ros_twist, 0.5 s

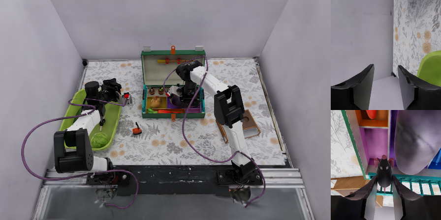R 366 -121 81, -9 0 -100, 100 0 -9, 22. L 417 286 188, 83 -44 -35, -38 1 -92, 40. Camera -209 11 972, 51 3 -86, 1 -100 -3

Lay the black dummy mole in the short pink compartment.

right_twist: {linear: {x: -0.002, y: -0.001, z: -0.011}, angular: {x: 0.00, y: 0.00, z: 0.00}}
right_gripper: {position: 0.000}
left_twist: {linear: {x: 0.000, y: 0.000, z: 0.000}, angular: {x: 0.00, y: 0.00, z: 0.00}}
left_gripper: {position: 0.040}
